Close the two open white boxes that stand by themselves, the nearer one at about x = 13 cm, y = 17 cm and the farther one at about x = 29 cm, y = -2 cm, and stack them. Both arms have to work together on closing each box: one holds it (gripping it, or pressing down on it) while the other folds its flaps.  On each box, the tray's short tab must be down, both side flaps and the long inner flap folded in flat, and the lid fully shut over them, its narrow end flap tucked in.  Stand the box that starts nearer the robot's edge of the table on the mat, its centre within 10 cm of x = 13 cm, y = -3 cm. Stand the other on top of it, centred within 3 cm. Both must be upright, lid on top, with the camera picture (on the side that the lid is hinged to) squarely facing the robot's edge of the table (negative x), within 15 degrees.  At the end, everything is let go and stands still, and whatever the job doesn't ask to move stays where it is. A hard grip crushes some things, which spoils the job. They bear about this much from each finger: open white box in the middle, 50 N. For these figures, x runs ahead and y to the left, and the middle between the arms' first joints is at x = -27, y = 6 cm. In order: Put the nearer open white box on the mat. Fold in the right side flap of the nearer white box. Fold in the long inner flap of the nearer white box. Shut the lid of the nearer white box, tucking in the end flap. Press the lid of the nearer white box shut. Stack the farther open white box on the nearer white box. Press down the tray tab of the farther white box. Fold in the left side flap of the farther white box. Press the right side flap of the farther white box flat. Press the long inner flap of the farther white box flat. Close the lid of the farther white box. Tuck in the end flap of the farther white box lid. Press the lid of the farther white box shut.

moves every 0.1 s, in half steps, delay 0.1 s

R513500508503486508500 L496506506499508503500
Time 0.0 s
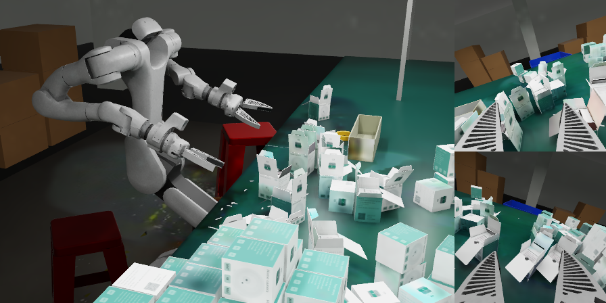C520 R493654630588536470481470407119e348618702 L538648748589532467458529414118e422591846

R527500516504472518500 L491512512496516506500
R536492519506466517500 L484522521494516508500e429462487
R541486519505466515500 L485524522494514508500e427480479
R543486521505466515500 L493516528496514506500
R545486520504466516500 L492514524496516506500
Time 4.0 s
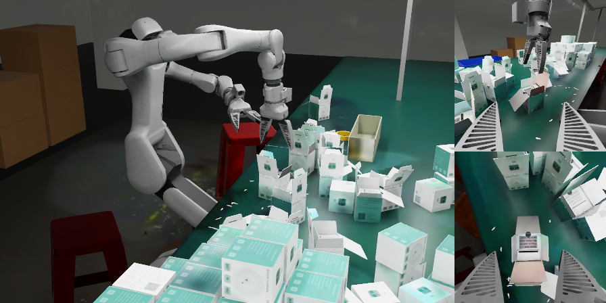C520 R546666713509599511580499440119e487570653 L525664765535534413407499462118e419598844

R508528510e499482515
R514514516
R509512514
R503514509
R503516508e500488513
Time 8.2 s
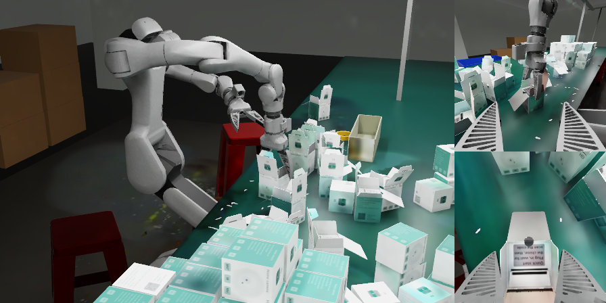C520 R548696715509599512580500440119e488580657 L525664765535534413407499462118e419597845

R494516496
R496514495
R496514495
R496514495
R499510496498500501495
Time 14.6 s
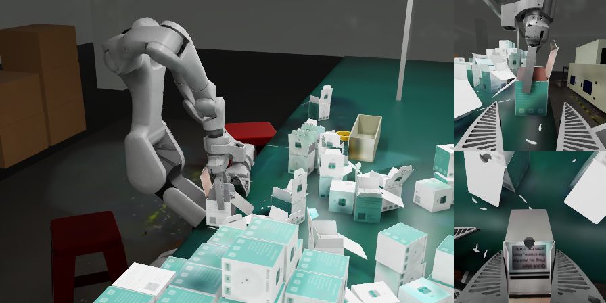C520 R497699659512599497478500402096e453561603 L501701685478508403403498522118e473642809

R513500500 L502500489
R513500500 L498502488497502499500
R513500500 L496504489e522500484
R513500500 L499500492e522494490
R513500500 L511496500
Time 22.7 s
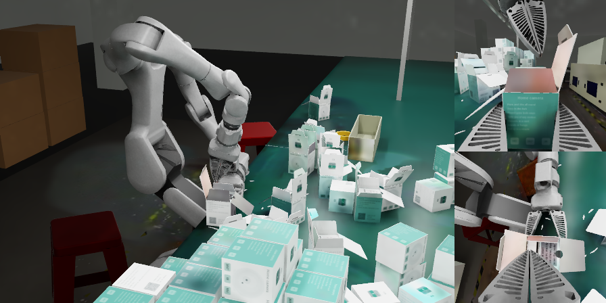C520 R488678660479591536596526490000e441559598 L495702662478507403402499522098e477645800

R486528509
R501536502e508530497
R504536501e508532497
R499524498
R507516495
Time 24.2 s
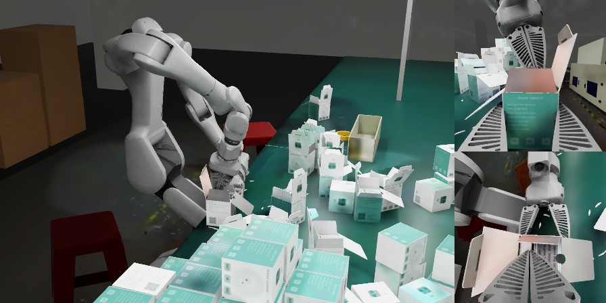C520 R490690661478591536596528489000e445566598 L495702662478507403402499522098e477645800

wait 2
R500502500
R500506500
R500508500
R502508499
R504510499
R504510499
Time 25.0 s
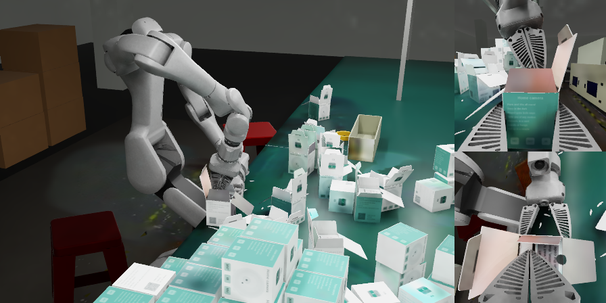C520 R489691661477590536595528489000e446567598 L495702662478507403402499522098e477645800

R500500500
R500500500
R501498497
R501500496
R501500496
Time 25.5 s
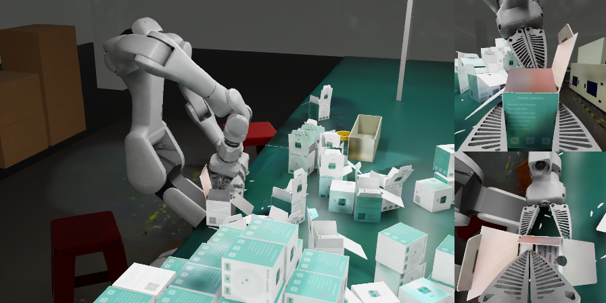C520 R490691662478590536596528490000e444567598 L495702662478508403402499522098e477645800

R501500496
R501500496
R510466486496502489500
R518430479493502475500
R523420464493500469500
R521428452495500468500
R511460441497502473500e384520480
R505488437499502479500e393546487
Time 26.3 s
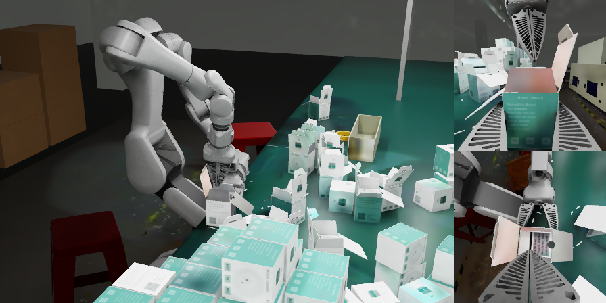C520 R491679652496595531599508489000e427561594 L495702662478508403402499522098e477645800

R498500460500502489500
R504520494502500495500
R502548506
R501552527
R505538549
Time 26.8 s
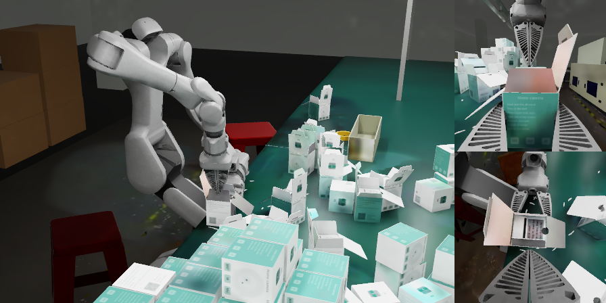C520 R493684646504595530599500488000e417567592 L495702662478508403402499522098e477645800

R499532558e547512502
R498532554e546516503
R492528537
R490524519
R494512506
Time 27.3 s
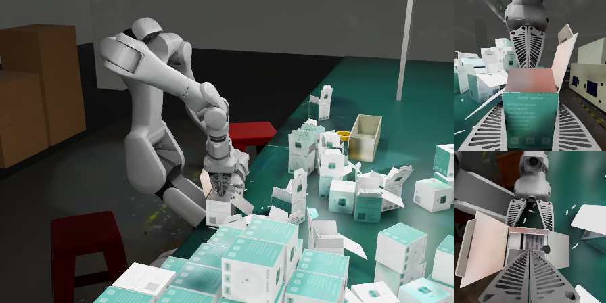C520 R494690656504595530599500489000e427569593 L495702662478508403402499522098e477645800

R497504503
R496466508502500506500
R497432514502500512500
R507422525501500508500
R510432535e522478507
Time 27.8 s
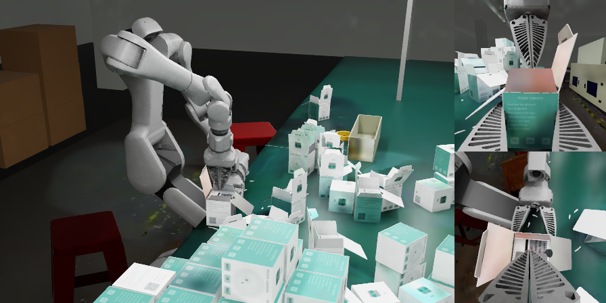C520 R494683659499595532599505489000e429567593 L495702662478508403402499522098e477645800

R511464554499500496500e528494507
R511494566499500492500
R500510547
R494532524499500498500
R497552514
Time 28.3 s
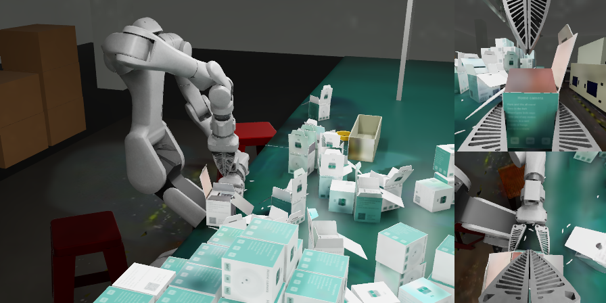C520 R498678670504595531599500488000e435565595 L495702662478508403402499522098e477645800

R489550498
R488540479
R493524481
R493516486
R493514486e481520494
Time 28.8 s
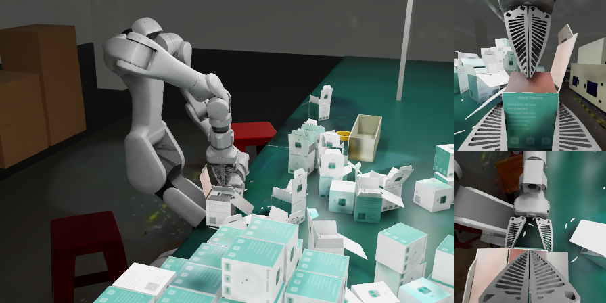C520 R496687667504595530599500488000e435569594 L495702662478508403402499522098e477645800

R493512487e483520495
R495512491
R495510493
R494508494
R495506498
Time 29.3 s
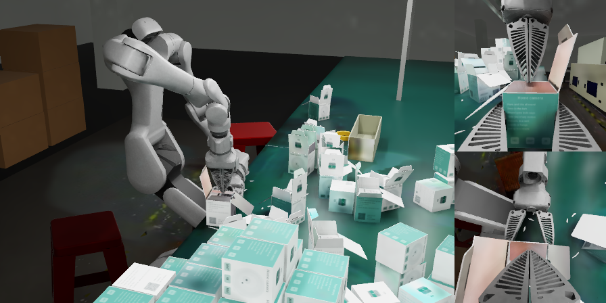C520 R496689663504595530599500488000e431572593 L495702662478508403402499522098e477645800

R497506499
R497510499
R496512499
R496508501
R497504503
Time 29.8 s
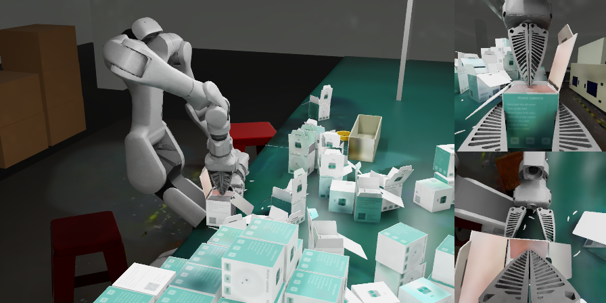C520 R495691662504595530599500488000e430573593 L495702662478508403402499522098e477645800

R497502503
R497502503
R497502503
R497502503
R497502503
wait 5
R505472483516500498500
R509444467533500497500
R533448444533508492500
R542470432530514489500
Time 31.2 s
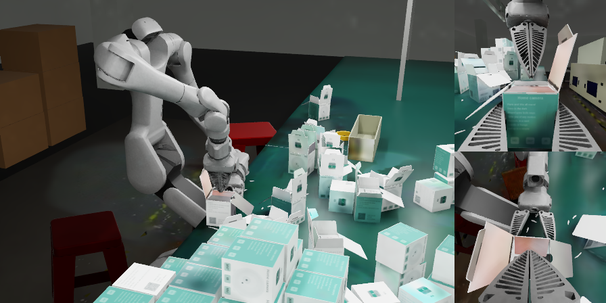C520 R495686658504590544599502489000e421576592 L495702662478508403402499522098e477645800

R529488445521512493500
R523500445520512495500
R528502441524514496500
R528504441522514496500
R524526449520512495500
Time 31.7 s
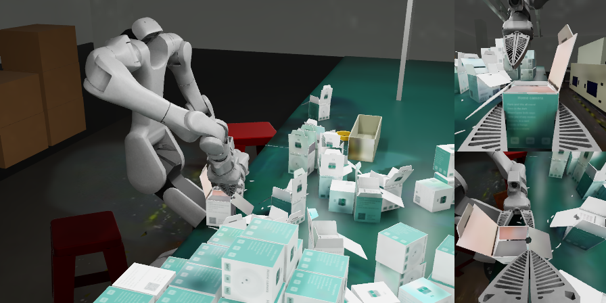C520 R503684644515578561597499477000e413583592 L495702662478508403402499522098e477645800

R524544455520512495500
R518548462518510496500e541528502
R512558481512506498500e542532504
R511568496508504497500
R508570504508504499500
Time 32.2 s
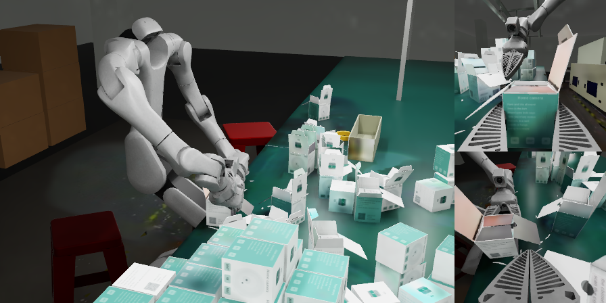C520 R508694634523568569595499469000e420590593 L495702662478508403402499522098e477645800

R508570516506504500500
R513570529506504498500
R509542524
R507516538
R520498555
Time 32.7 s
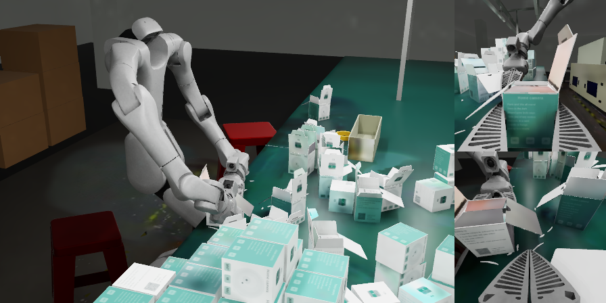C520 R509709639526565572594500466000e426600596 L495702662478508403402499522098e477645800

R526480548
R533464533e501488496
R536442511e492482494
R528430496
R518414491
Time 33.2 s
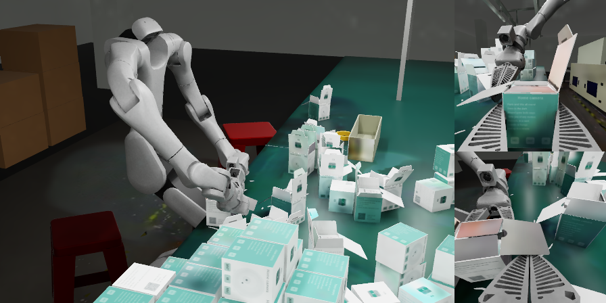C520 R514702648525564572594500467000e425596595 L495702662478508403402499522098e477645800

R509404495
R483410500
R465416504497498499500
R452438509496492499500
R448458510494490500500
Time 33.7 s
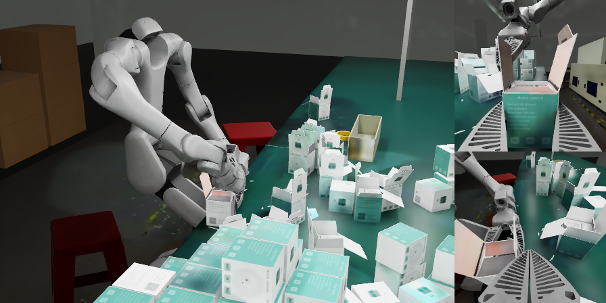C520 R508683649523565572595500469000e414588593 L495702662478508403402499522098e477645800

R460476508494492500500
R461496510490492501500
R448516514486488503500
R465510510490492501500
R479524507488496502500
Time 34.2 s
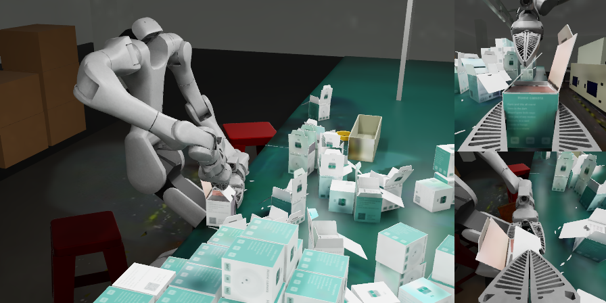C520 R495682653515571569598500478000e404587594 L495702662478508403402499522098e477645800

R479546506482498504500
R487538505484500504500
R496522501488500502500
R503514497494500500500
R505512496
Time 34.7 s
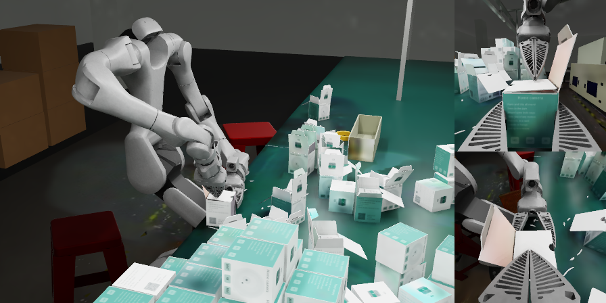C520 R491690655512578561598501480000e403586594 L495702662478508403402499522098e477645800

R503484486485492501500e519468493
R505456477472484504500e531450491
R509440448462486505500
R505442437462492507500
R487450434463498509500
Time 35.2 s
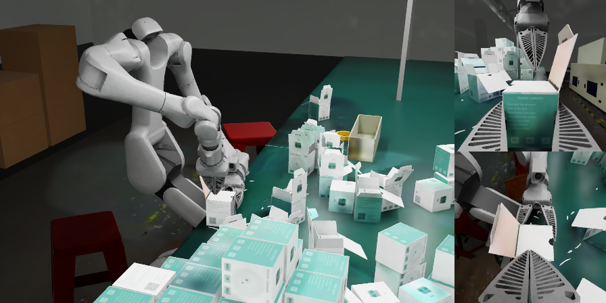C520 R489684649503589546599502488000e407579593 L495702662478508403402499522098e477645800

R480456437463498509500
R488468460478500504500e512450498
R472480487486500503500e492464501
R462472501483500500500
R452478509484500502500
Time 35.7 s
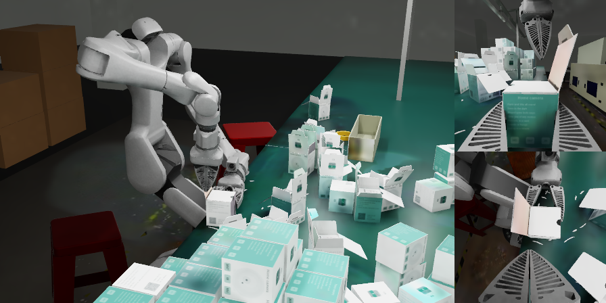C520 R480678640496597526599508489000e408571593 L495702662478508403402499522098e477645800

R452480515485500501500
R444482516486500503500
R450484516488500502500e492464503
R485486535493500498500e535462496
R508490552493500498500
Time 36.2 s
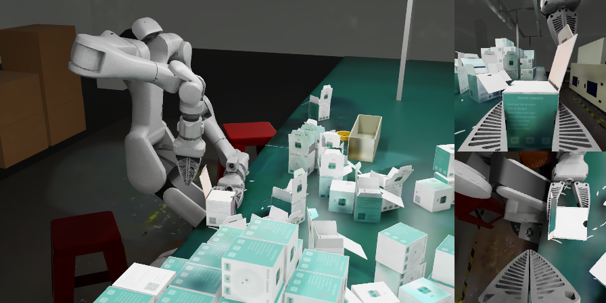C520 R467674646493599516599509489000e405569593 L495702662478508403402499522098e477645800

R491506539
R481516541498500507500
R512502557
R502508540
R518510508504500499500
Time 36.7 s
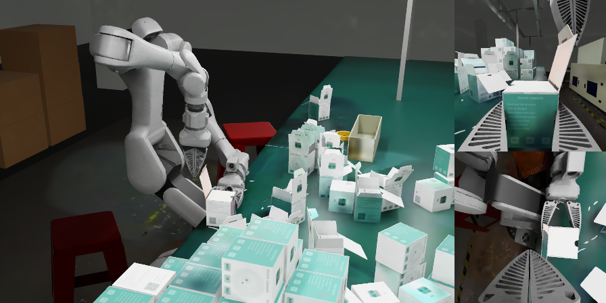C520 R471673659495599514599507488000e422564593 L495702662478508403402499522098e477645800

R556500497509500488500
R561494499509500488500
R561502497512502492500
R568514495514502493500
R554516498513502493500
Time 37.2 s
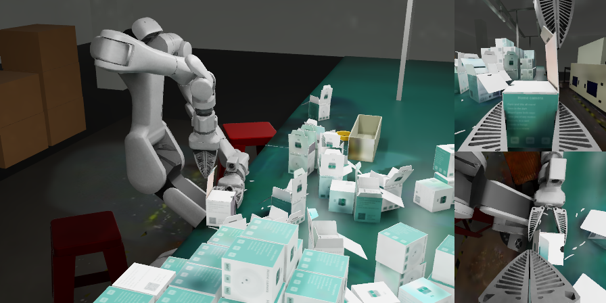C520 R483675660501598522599502489000e422567592 L495702662478508403402499522098e477645800

R554516498509500497500
R564518496510500499500
R554516498508500499500
R551510499
R563502499
